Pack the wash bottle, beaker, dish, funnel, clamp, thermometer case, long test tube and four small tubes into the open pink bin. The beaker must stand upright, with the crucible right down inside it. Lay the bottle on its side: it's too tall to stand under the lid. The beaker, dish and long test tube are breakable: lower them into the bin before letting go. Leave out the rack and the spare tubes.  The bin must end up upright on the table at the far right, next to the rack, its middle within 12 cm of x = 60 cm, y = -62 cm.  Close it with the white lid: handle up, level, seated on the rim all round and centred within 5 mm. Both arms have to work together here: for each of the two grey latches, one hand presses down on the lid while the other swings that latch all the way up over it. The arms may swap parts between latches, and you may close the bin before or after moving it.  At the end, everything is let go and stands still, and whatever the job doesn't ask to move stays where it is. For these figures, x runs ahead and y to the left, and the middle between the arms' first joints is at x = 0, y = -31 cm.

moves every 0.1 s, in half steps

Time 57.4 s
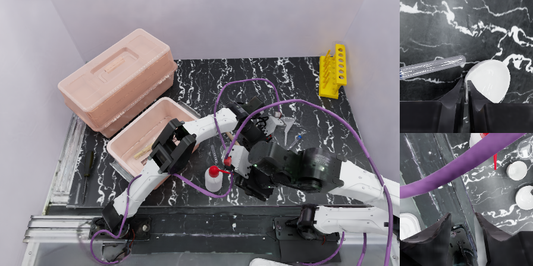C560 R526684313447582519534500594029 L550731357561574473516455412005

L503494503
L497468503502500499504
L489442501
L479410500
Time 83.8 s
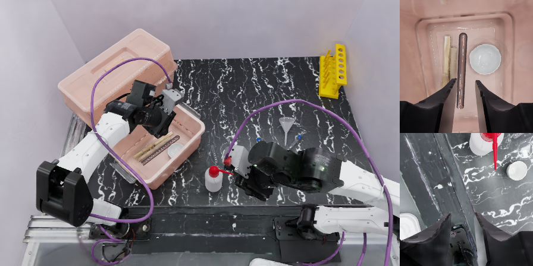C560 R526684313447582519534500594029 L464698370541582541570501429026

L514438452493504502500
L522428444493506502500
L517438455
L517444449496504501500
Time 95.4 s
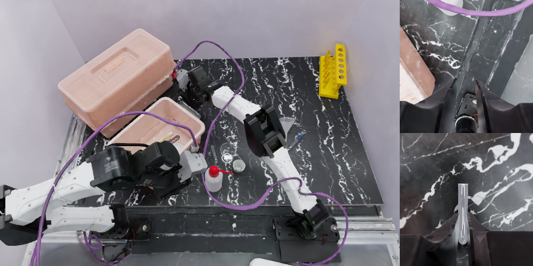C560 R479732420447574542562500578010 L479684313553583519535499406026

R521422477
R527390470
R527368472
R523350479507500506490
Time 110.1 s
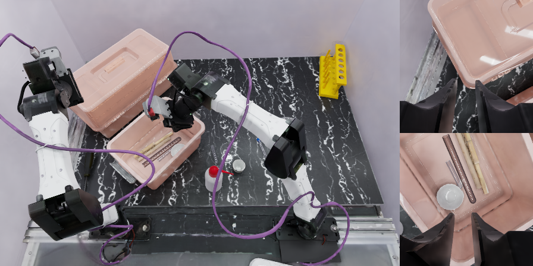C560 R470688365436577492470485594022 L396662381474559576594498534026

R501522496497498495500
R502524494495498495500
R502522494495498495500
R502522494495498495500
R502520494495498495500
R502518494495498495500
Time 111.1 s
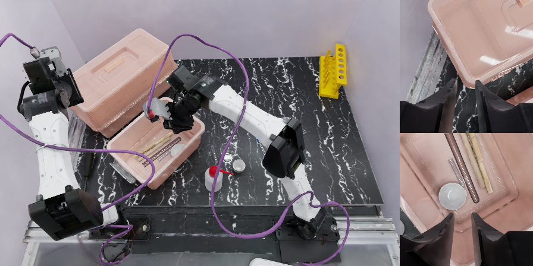C560 R470691364438578490470488595022 L396662381474559576594498534026

R499494498
R498494499
R498494499
R499494502
R519470505500512500500
R538448511497522497500
R553440517494536492500
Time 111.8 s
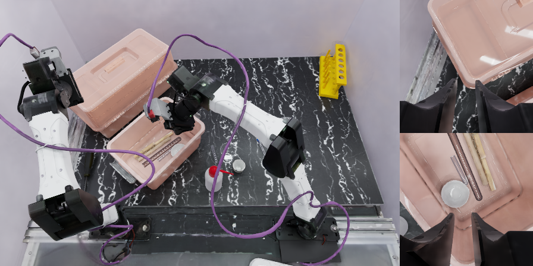C560 R472690364440579490472491596022 L396662381474559576594498534026

R565430527493546490500
R574444531491554489500
R581460531489556487500
R584478526487558486500
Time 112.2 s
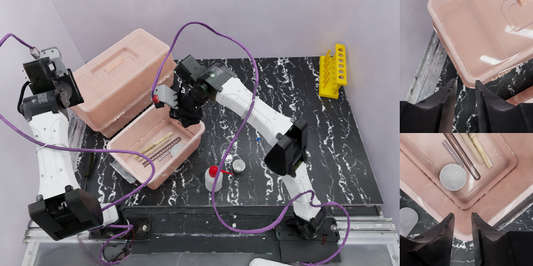C560 R480686369444583499493497600022 L396662381474560576594498534026

R587482523489558487500
R593488518491560489500
R595494517494560492500
R595500517497562495500
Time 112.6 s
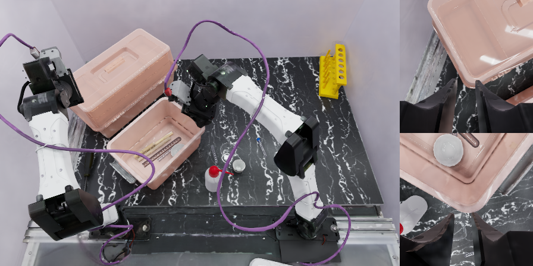C560 R493689370454588505519504598022 L396662381474560576594498534026

R590504521501562498500
R585506524504560501500
R582510525506560502500
R560502523510546503500
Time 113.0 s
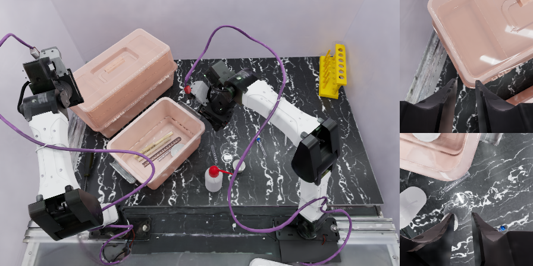C560 R507695370461591513544507589022 L396662381474560576594498534026

R560504521510546503500
R563508520512546503500
R558508514509540505500
R567510515510544503506
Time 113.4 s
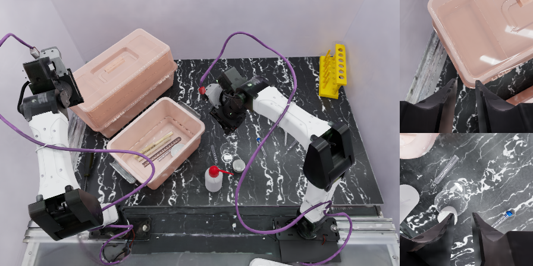C560 R517699370466592519560506580023 L396662381474559576594498534026

R568510517512544503506
R561512513510540503505
R568516511510544503500
R569518513512546503500
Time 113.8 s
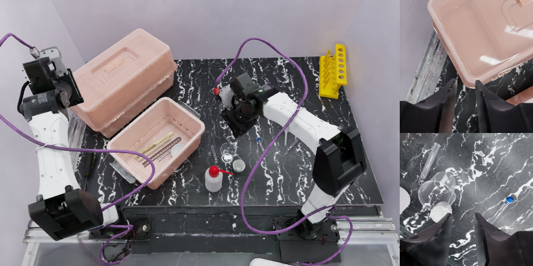C560 R526704369471593523573506568028 L396662381474559576594498534026

R566518510512542501500
R570520510512542501500
R571522512514544502500
R568524509512542501500
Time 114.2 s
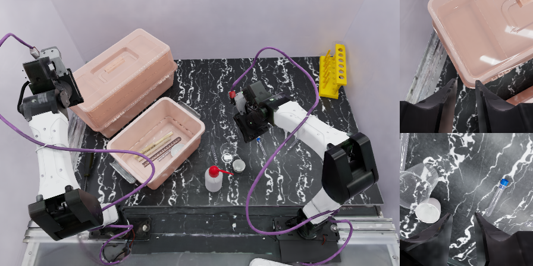C560 R537711367477593528584505553028 L396662381474559576594498534026

R571528508513542499505
R564526510513540499505
R560528509513536499500
R551520510513532499500
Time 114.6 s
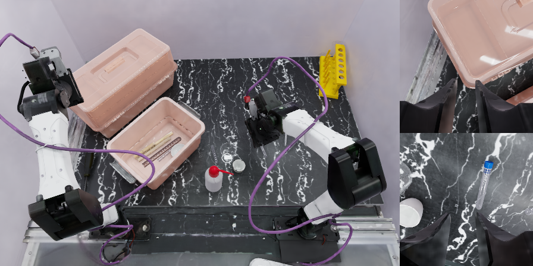C560 R546717365484594530592503539032 L396662381474559576594498534026

R539516515515526500500
R531512515515522500500
R527510514514518502500
R525506513512516501500
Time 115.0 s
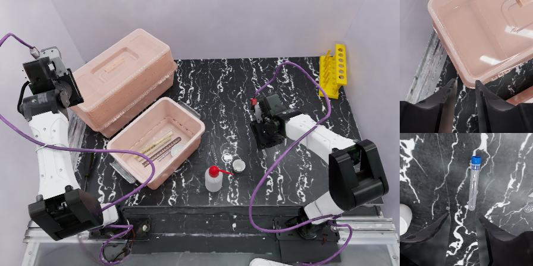C560 R550721365487594532595503532032 L396662381474559576594498534026

R523504515512516501500
R521502514513514499500
R521504512513514499500
R524504511511514499500
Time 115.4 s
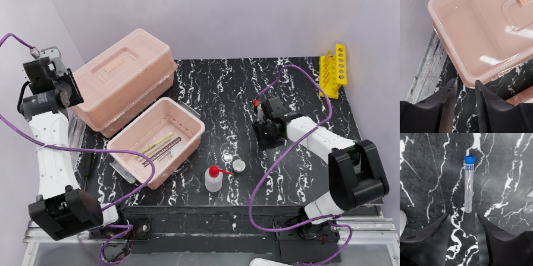C560 R552723365488593534596503528032 L396662381474559576594498534026

R521500512511512499500
R517496513511510499500
R513494512511508499500
R512492510511508499500
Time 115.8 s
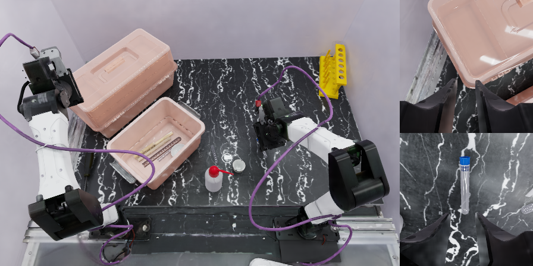C560 R553724365488593535596502527032 L396662381474559576594498534026

R512492508509508498500
R512492508508508500500
R510492509508506500500
R508494509506506500500
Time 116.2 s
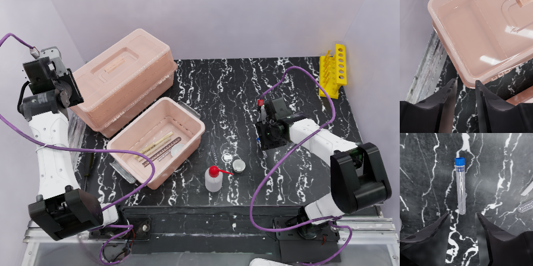C560 R554723366489592538597501524032 L396662381474559576594498534026

R503498505
hold
hold
hold
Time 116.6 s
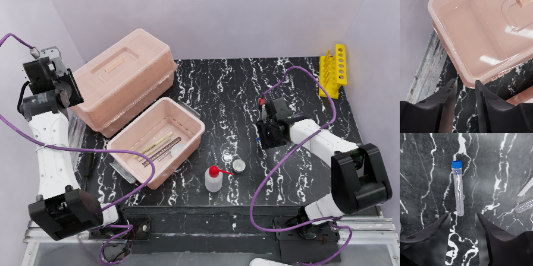C560 R554723367490591539597501523032 L396662381474559576594498534026

R499502498
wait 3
R499508498498496499500
R496514499
R496518499498494499500
R494522500500492500500
R494526500498492499500
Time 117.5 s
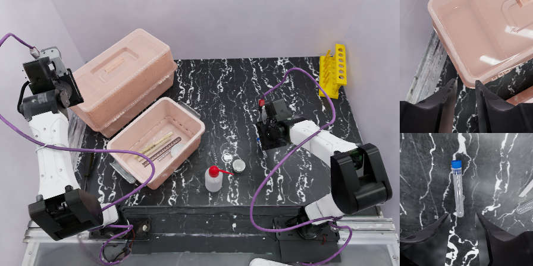C560 R555724366490591540597501523032 L396662381474559576594498534026

R492524500498492499500
R491526502498492499500
R491526502498492501500
R493530502496492501500
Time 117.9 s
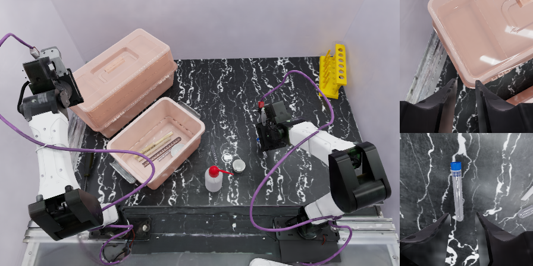C560 R555727367490591540597501523032 L396662381474559576594498534026

R493528502496492501500
R489528503498492501500
R491528502498492499500
R491528502498492499500
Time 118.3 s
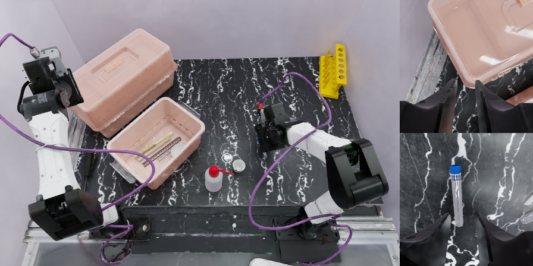C560 R554729367490591540597500524032 L396662381474559576594498534026

R491522502496492501500
R491524502496492501500
R491524502498494501500
R491528504498494501500
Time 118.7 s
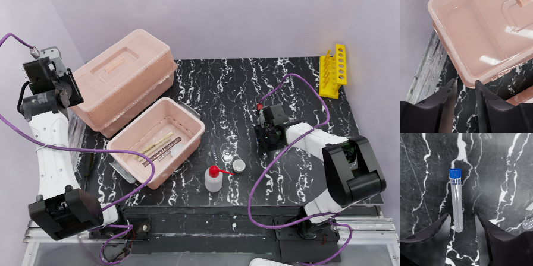C560 R554731368490591540597500524032 L396662381474559576594498534026

R492524500498494501500
R492524500496494501500
R490526499496494501500
R492528500496494501500
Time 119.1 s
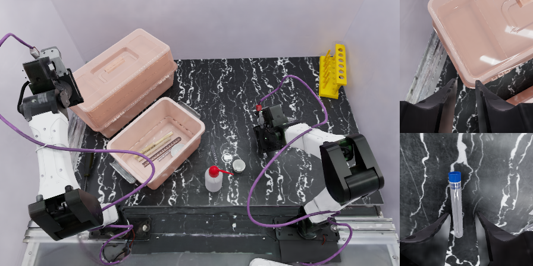C560 R554733368490591540597500524032 L396662381474559576594498534026

R492532498496494501500
R493536494496494501500
R494542490494494500500
R500500500500500500500
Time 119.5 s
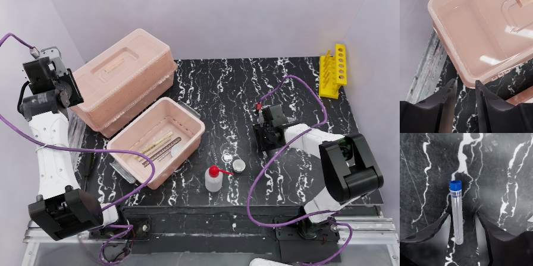C560 R553733371489589544597500524032 L396662381474559576594498534026

R500500500500500500500
R499502496
R499502496
R499502496498498499467
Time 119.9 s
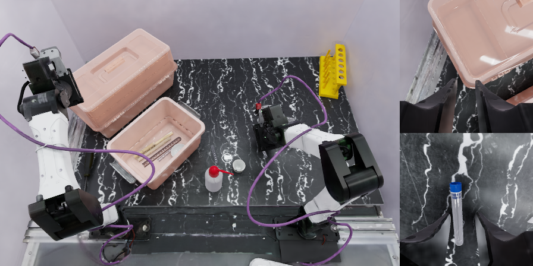C560 R553733371489589544597500524027 L396662381474559576594498534026

R499502496498498499467
R499502496498498499478
R499502496498498499490
R499502496498498499490
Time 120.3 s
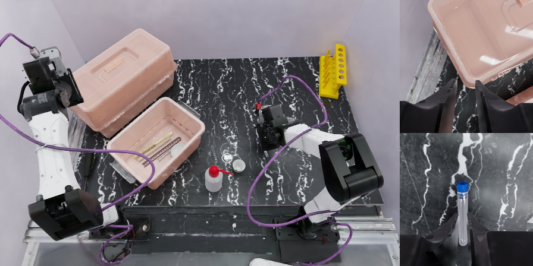C560 R553733371489589544597500524011 L396662381474559576594498534026

R499502496498498499490
R499476496
R499448496
R499418496
R496390507
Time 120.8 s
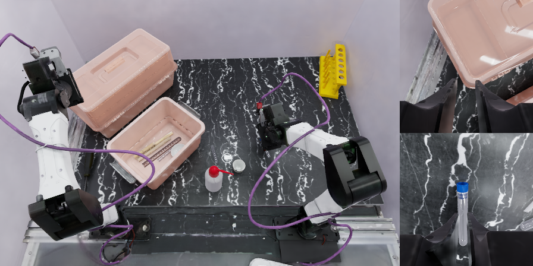C560 R554728369489590543597500524011 L396662381474559576594498534026

R493384510
R497394503
R500434494
R503464490494500498490
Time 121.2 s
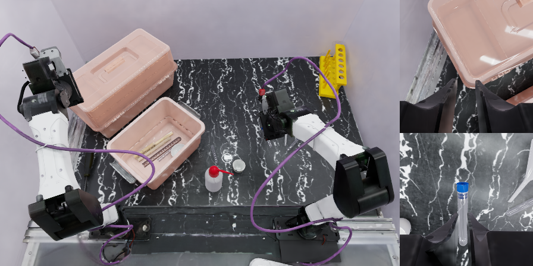C560 R553714371489589545597500524011 L396662381474559576594498534026

R501486490
R499488496
R496484505
R495484509
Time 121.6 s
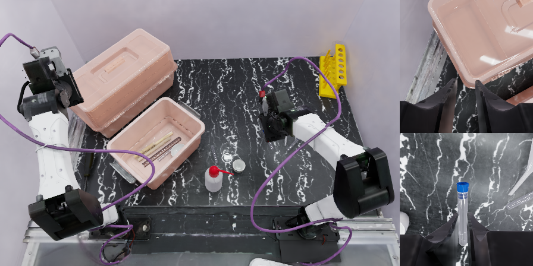C560 R554714369490590542597500524010 L396662381474559576594498534026

R495484511
R495486509
R498492506
hold
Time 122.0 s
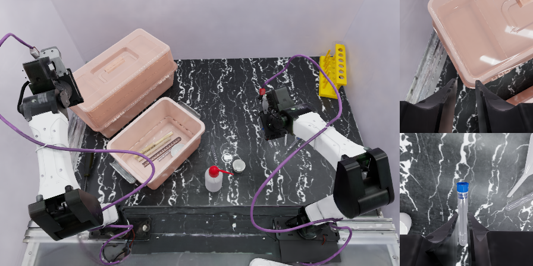C560 R553712370489590543597500524010 L396662381474559576594498534026

hold
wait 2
R476478506499504502490
R453456512497508503490
R422438519495514505490
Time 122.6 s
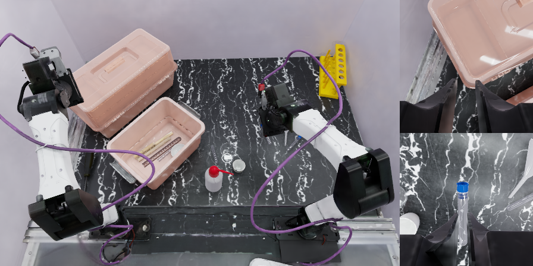C560 R549706373487588546597502524010 L396662381474559576594498534026

R403442520491518504490
R410468508483524501490
R425486500480526498490
R443496494480526496490
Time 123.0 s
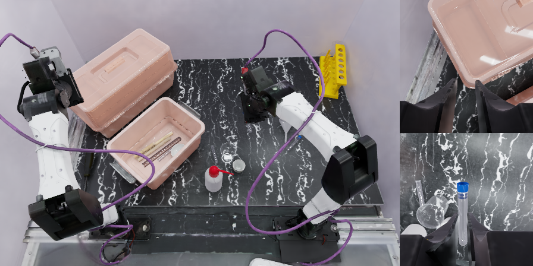C560 R532695377485588545598508518010 L396662381474559576594498534026

R445494497485526496490
R440494500487526496490
R444496501488524497490
R441498502488524497490
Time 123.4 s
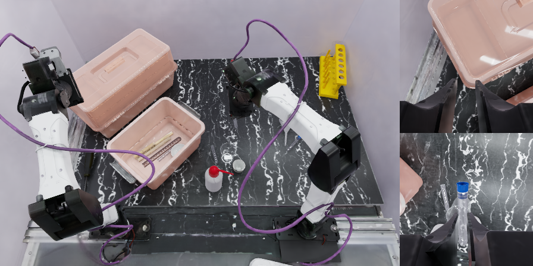C560 R521689378486589544599511509010 L396662381474559576594498534026

R440500500488524497490
R452504499488522497490
R447506497490522497490
R445504495490524497490
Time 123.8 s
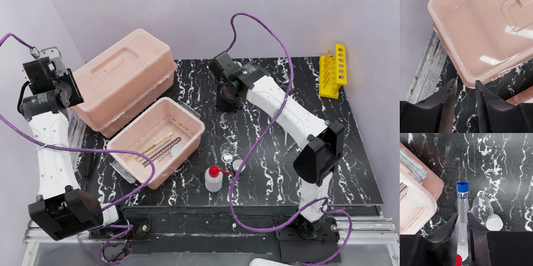C560 R511685379486589543599515501010 L396662381474559576594498534026

R457508498491520495490
R452510495492520498490
R451514490490522497490
R441508489494526500490
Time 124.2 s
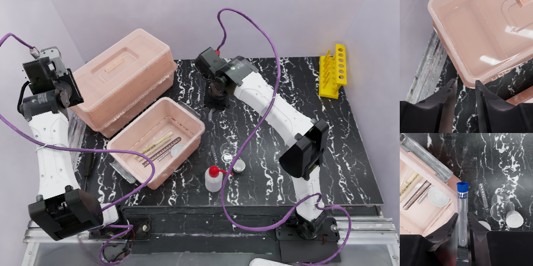C560 R501681379485589543598520493010 L396662381474559576594498534026

R429506486495526503490
R430518474495530503490
R430522468496532505490
R447528473495530503490
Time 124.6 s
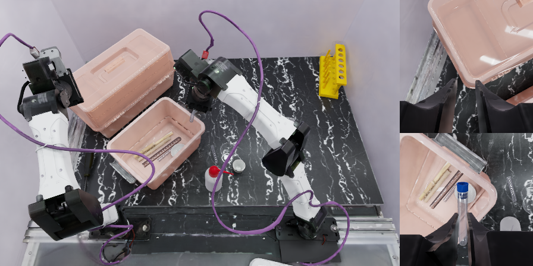C560 R487678375482587545595528484010 L396662381474559576594498534026

R453542474498530506490
R457552477500530506490
R453574482503530505490
R437564486508526509490
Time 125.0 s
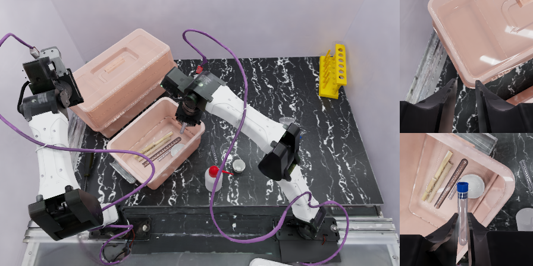C560 R481687369487589543592527472010 L396662381474559576594498534026

R440544498513522512490
R442546506514520510490
R449566511511520505490
R447584510508520502490
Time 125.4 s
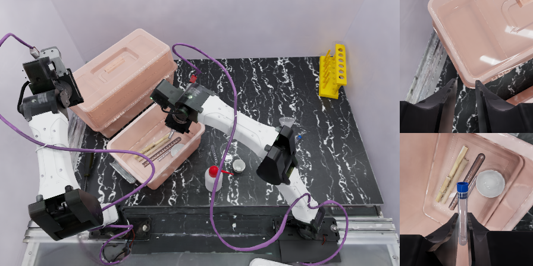C560 R472690367483586548587536467010 L396662381474559576594498534026

R460586509505516497490
R459604507502514492490
R460612507501514490490
R462602508503512490490
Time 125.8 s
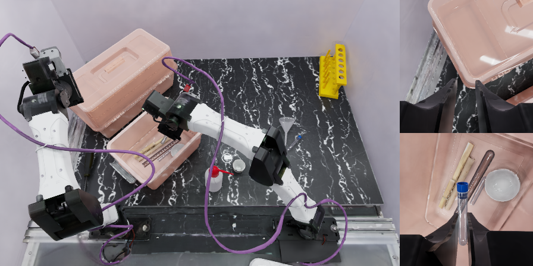C560 R465701367486586548586535462010 L396662381474559576594498534026

R457604506503512488490
R456592508503512490490
R464570510504510493490
R479572507503510488490
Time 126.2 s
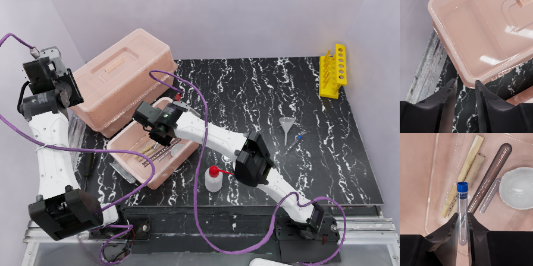C560 R457711368487586549584536460010 L396662381474559576594498534026

R493572502502510486490
R495566503502508486490
R500568500502506486490
R507566498500504485490
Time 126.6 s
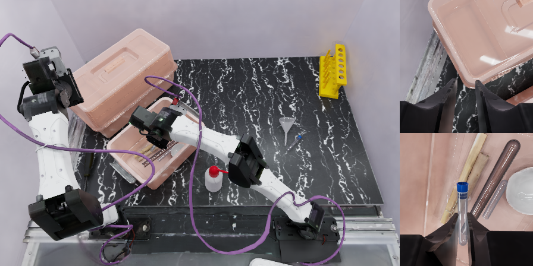C560 R454716368489587549583535458010 L396662381474559576594498534026

R511562499502504486490
R510556501502504486490
R510562501502502486490
R511564499502502486490
